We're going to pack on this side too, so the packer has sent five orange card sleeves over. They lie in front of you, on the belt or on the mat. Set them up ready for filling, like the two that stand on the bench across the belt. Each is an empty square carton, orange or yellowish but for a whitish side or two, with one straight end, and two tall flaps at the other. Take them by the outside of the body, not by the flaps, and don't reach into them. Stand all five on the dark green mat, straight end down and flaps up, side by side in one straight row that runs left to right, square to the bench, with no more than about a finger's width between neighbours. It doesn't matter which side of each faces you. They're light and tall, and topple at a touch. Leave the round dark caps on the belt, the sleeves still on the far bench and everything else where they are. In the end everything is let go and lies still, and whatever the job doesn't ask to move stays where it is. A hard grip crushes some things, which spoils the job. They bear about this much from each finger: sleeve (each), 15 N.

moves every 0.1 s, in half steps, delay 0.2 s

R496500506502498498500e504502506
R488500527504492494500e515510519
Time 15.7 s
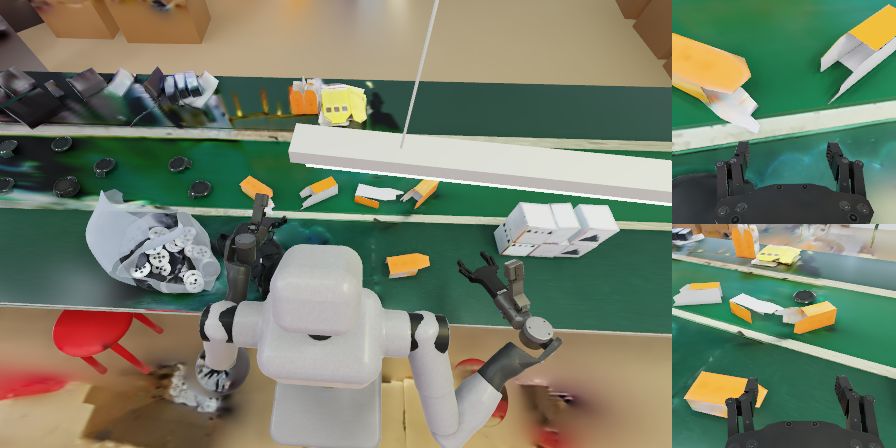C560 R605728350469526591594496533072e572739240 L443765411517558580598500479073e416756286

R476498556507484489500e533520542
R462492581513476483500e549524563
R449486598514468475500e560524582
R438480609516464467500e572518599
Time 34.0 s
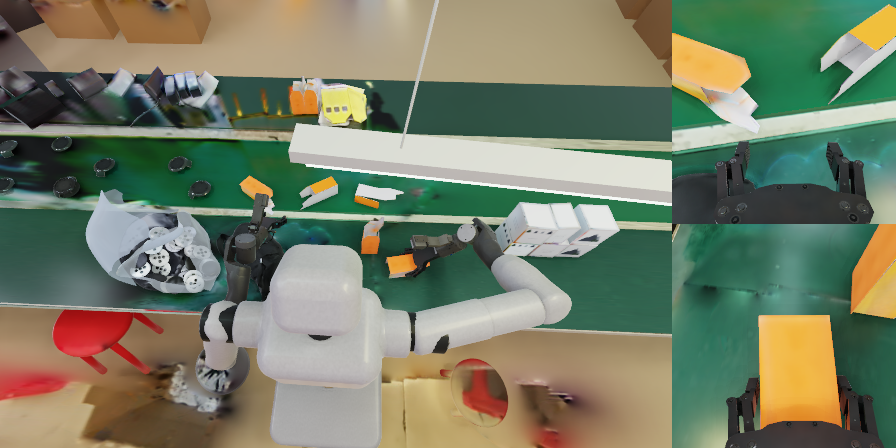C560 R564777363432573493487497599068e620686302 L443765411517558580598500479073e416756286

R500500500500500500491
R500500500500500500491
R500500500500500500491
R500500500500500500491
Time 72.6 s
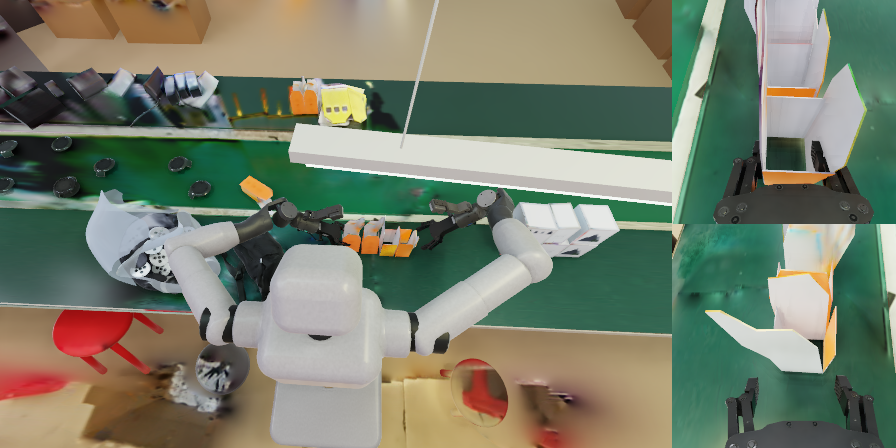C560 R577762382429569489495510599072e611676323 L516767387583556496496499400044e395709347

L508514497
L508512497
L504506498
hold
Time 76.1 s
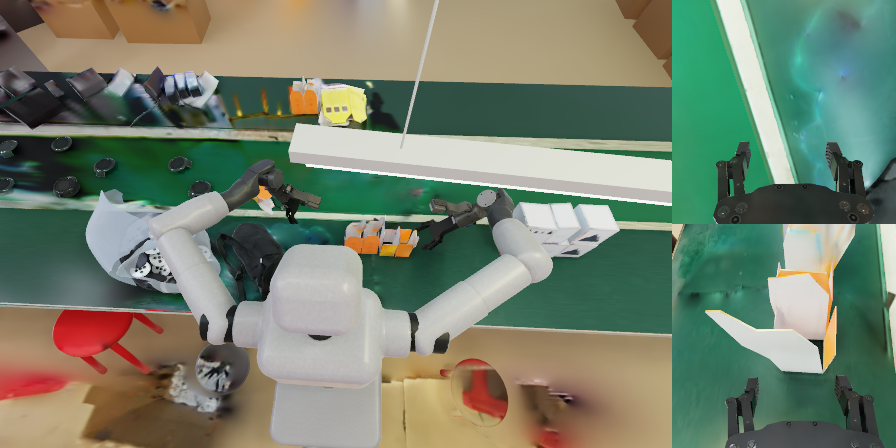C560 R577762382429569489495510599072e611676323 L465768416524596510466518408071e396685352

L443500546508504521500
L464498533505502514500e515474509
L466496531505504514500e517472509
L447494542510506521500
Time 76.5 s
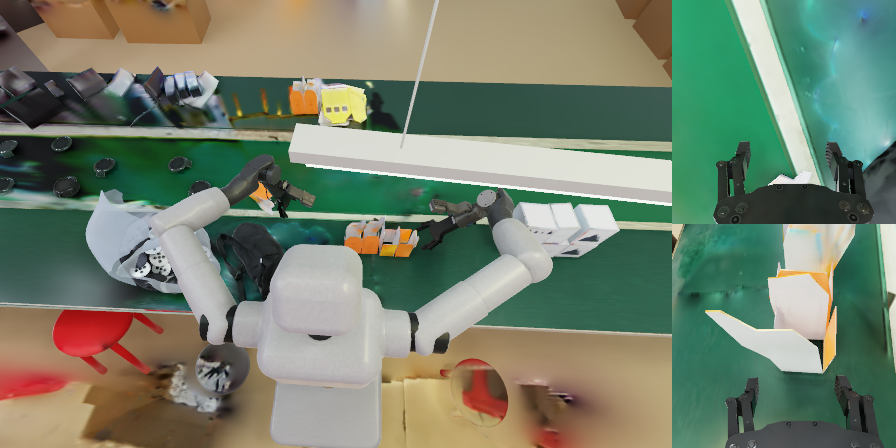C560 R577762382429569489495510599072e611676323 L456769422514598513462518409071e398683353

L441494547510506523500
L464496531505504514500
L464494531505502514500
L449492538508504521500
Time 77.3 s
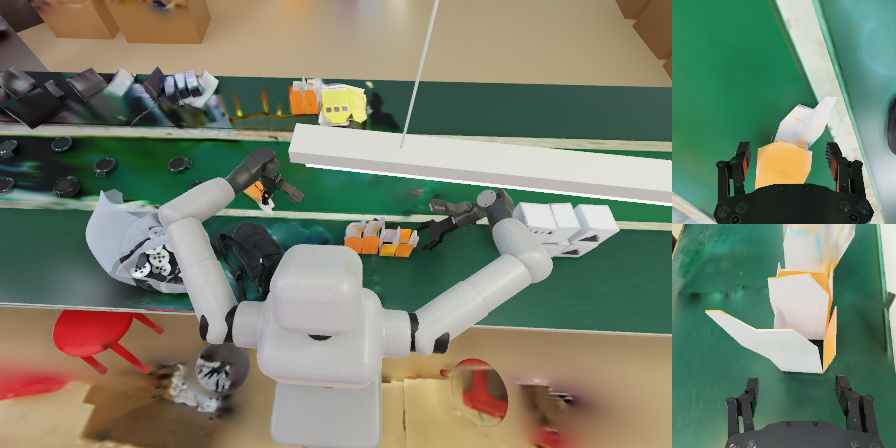C560 R577762382429569489495510599072e611676323 L433767439483596524448513415071e406677357

L462492529506506522500
L470494524505504520500
L477496518505504516500
L481498513503504514500
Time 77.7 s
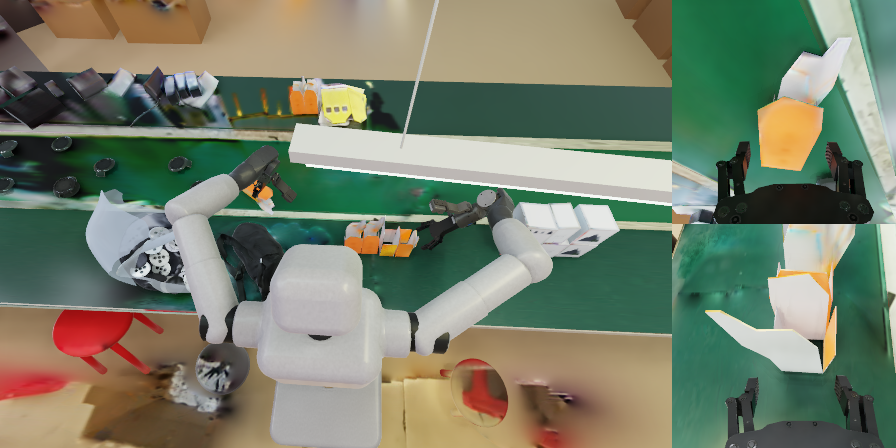C560 R577762382429569489495510599072e611676323 L426766444471591529444509418071e410676359

L487498511503504512500
L491502509503504512500
L490506507503504514500
L490506507503504516500
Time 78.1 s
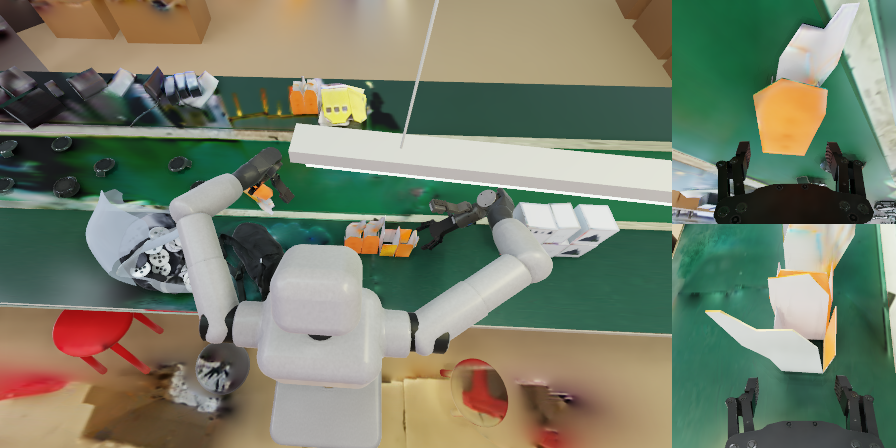C560 R577762382429569489495510599072e611676323 L422766447463587532441505420071e413676360

L490506507503504516500
L492506507503504514500
L498504502501502508500
hold
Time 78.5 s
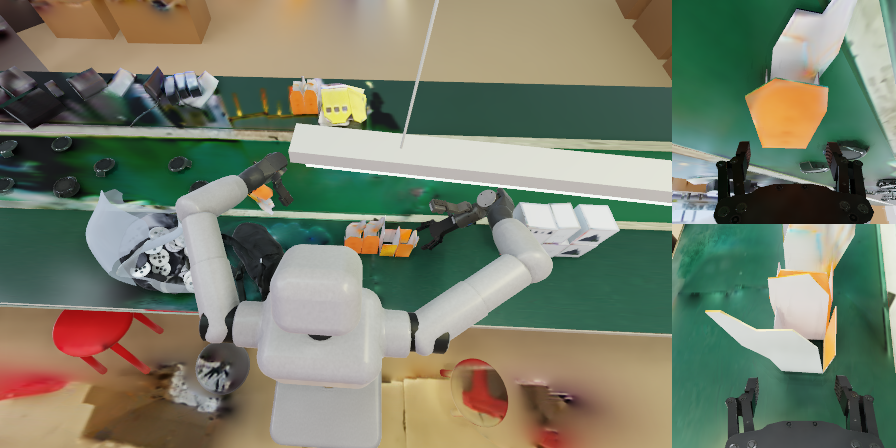C560 R577762382429569489495510599072e611676323 L420767448456582535438501421071e415677361

hold
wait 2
L497524508e504522504
L485570517e507560508
L483586511e506568506
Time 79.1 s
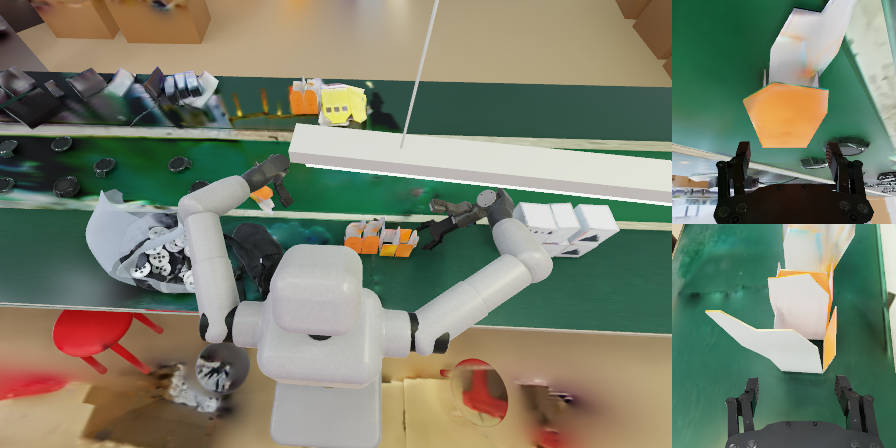C560 R577762382429569489495510599072e611676323 L420768449454581536438500421071e416680362

L492554499e502538502
L502514500
L504498504
hold
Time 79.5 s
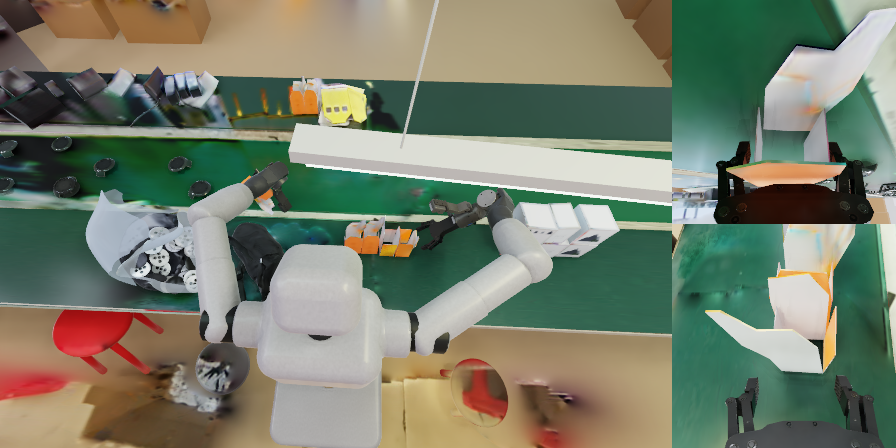C560 R577762382429569489495510599072e611676323 L417779450454582535439499421071e418687362

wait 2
L502500502500502498495
L502500500500502498495
L498500500500500500491
L498498500500500500491
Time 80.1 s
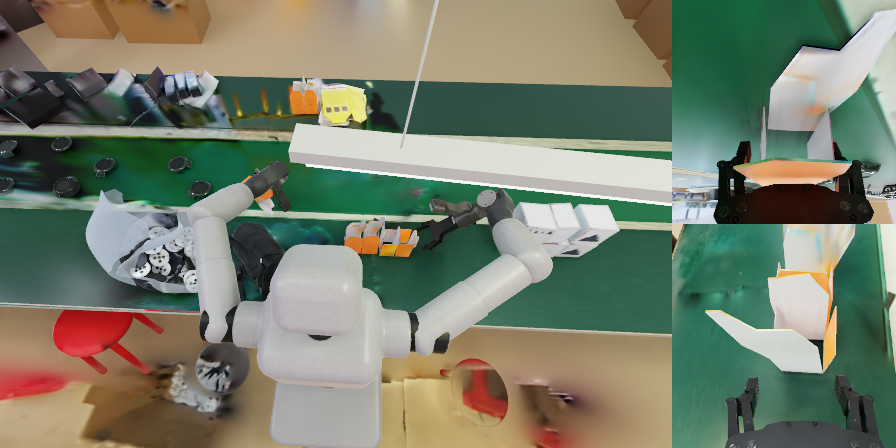C560 R577762382429569489495510599072e611676323 L418780450455582535438500422067e418687362

L500498500502500500491
L500500500500500500491
L498500500500500500491
L500500500500500500491
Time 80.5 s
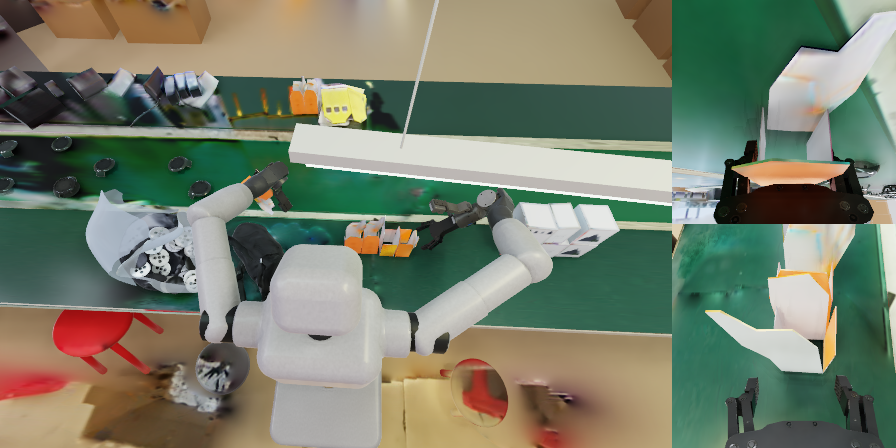C560 R577762382429569489495510599072e611676323 L418779450455582536438500422055e417687362

L502502498500500500491
L500500500500500500491
L500500500500500500495
L500500500500500500495
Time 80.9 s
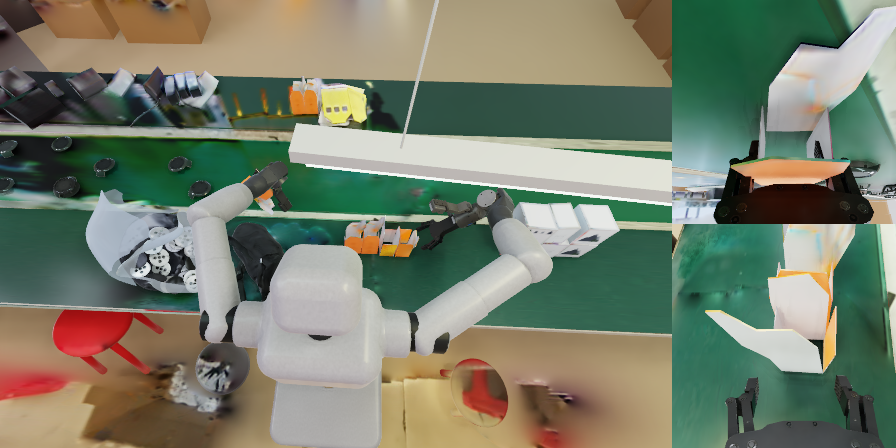C560 R577762382429569489495510599072e611676323 L418779450455582536438500422050e417687362

L502482500498498496495
L502464498497496492506
L508450497497492482500
L517450491494490474500
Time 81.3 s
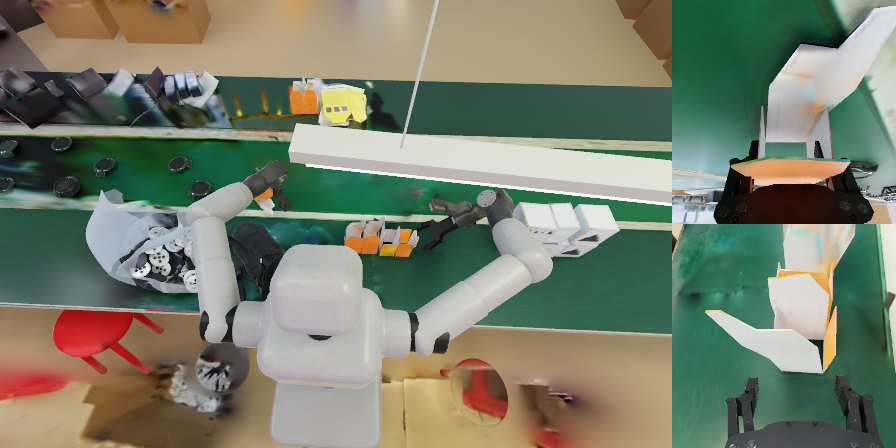C560 R577762382429569489495510599072e611676323 L418776450457584534439501421050e416685362

L529446484496488472500
L538446475496488474500
L525464486499494484500
L506484500e500484498
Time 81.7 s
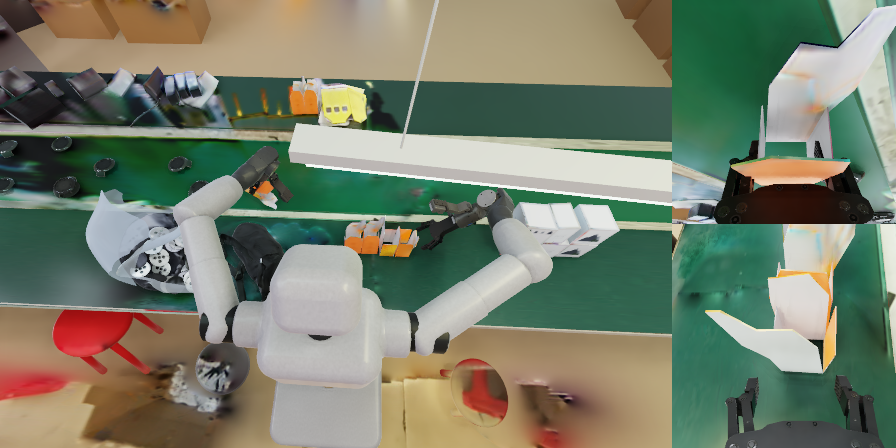C560 R577762382429569489495510599072e611676323 L424767445471592526447507416050e411680360

L498498502e506490502
L496496504
hold
hold
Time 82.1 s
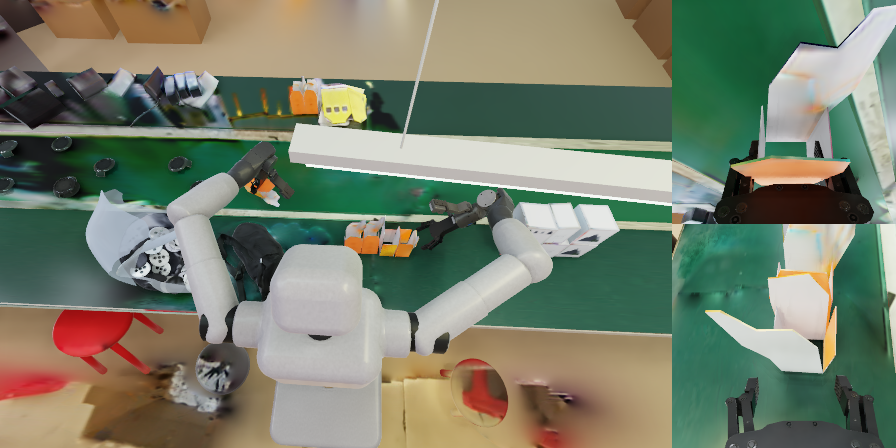C560 R577762382429569489495510599072e611676323 L425765445473593526447509416050e409677359

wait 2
L527500482495496488500
L549502462492494475500
L542498469494494478500
L540498467494494478500
L553498458492494473500e481484489
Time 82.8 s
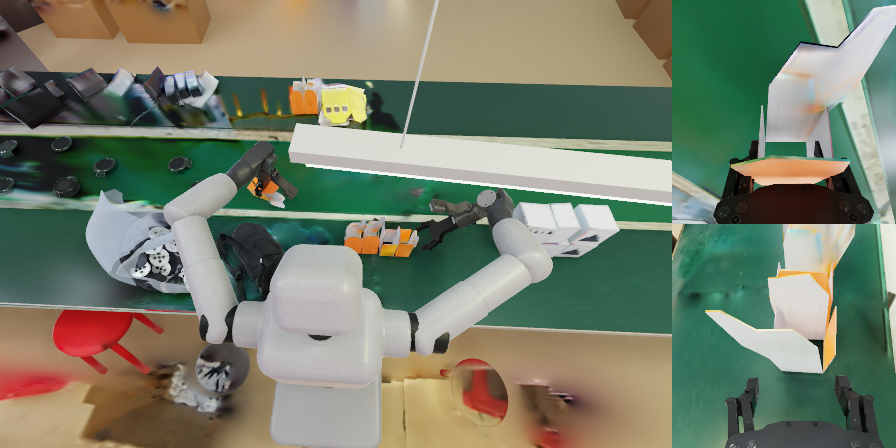C560 R577762382429569489495510599072e611676323 L431765440484596522451512413050e407676358

L540496467492494479500e487482491
L534494469493494482500
L547498460492492477500
L545498464492494479500
